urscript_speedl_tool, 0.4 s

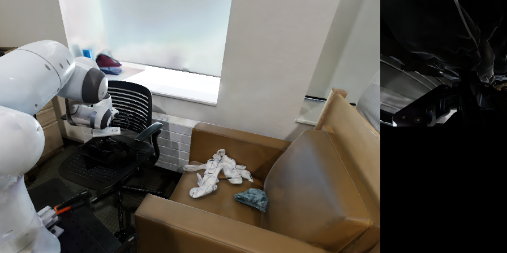R -465 689 1014, -21 93 30, -92 -8 -38, 9. Camera 818, 3 49 87, 100 -6 0

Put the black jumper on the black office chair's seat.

speedl(in_tool([0.001, 0.001, -0.006, -0.01, -0.01, 0.00]), a=5)
rq_move(150)
